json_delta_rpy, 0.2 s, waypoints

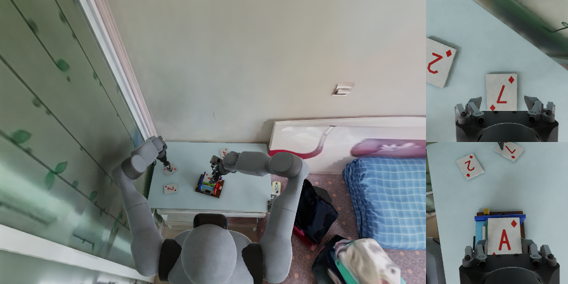R 500 30 110, 11 39 -91, 96 -27 0, 59. L 610 324 38, 5 -8 -100, 80 60 0, 76. Camera -103 -24 1396, 56 3 -83, 3 -100 -2

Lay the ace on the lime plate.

{"right": {"position": {"x": -2.1, "y": 3.9, "z": 0.0}, "rotation": {"roll": 0.4, "pitch": 0.0, "yaw": 0.5}, "grip": 0.51}, "left": {"position": {"x": -0.6, "y": 0.2, "z": -0.3}, "rotation": {"roll": 0.0, "pitch": -0.1, "yaw": 0.0}}}
